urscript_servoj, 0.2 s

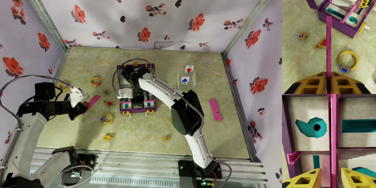R joints 44 131 113 -69 -6 -53, 318 25 56, -3 12 -99, 99 14 -2, 22. L joints 12 60 45 -52 38 54, 239 251 149, 45 -53 -72, -76 -65 1, 4. Camera -21 -15 784, 47 2 -88, 6 -100 1
servoj([0.7716, 2.2778, 1.9686, -1.1959, -0.1050, -0.9306]) # right
rq_move(199) # right
servoj([0.2016, 1.0445, 0.7892, -0.9002, 0.6692, 0.9490]) # left
rq_move(244) # left

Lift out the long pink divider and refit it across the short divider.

servoj([0.7741, 2.2803, 1.9525, -1.1671, -0.1029, -0.9221]) # right
rq_move(209) # right
rq_move(255) # left
